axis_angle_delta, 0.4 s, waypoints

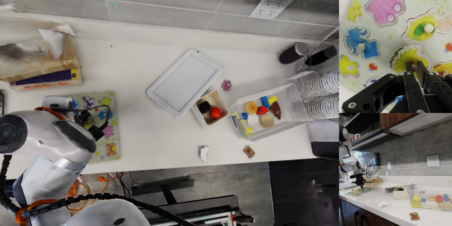R 525 435 45, 15 -2 -99, -65 75 -11, 11. Camera 454 200 700, 16 -17 -97, -4 -99 17

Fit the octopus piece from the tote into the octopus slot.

position: 1.2 0.1 -0.2; rotation: -0.67 -0.65 0.36 2.0; gripper: 0.0
